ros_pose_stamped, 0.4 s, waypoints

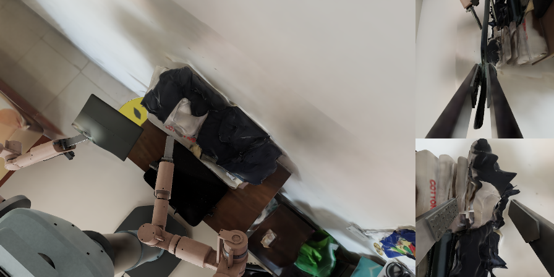R 456 57 223, 83 54 -14, 16 -1 99, 76. L 287 323 181, 80 -54 28, 36 4 -93, 9. Camera 312 -228 1608, 17 14 -98, 63 -78 0
right_pose: {position: {x: 0.4559, y: 0.0568, z: 0.2226}, orientation: {x: 0.388, y: 0.646, z: 0.593, w: 0.284}}
right_gripper: {position: 0.0761}
left_pose: {position: {x: 0.2865, y: 0.3231, z: 0.1811}, orientation: {x: -0.218, y: 0.558, z: -0.658, w: 0.456}}
left_gripper: {position: 0.0090}

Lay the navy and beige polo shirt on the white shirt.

right_pose: {position: {x: 0.4550, y: 0.0749, z: 0.1986}, orientation: {x: 0.357, y: 0.643, z: 0.595, w: 0.324}}
right_gripper: {position: 0.0764}
left_pose: {position: {x: 0.2868, y: 0.3234, z: 0.1809}, orientation: {x: -0.219, y: 0.558, z: -0.658, w: 0.455}}
left_gripper: {position: 0.0000}
